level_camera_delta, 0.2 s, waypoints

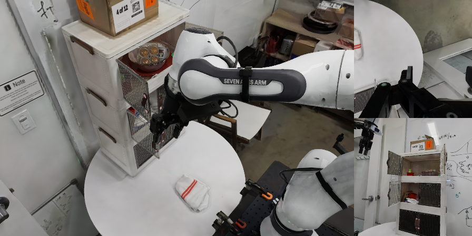R -35 649 537, -24 95 -20, -76 -31 -57, 72. Camera 1357, 0 72 69, 100 0 0

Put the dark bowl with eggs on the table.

R502505541502510502492
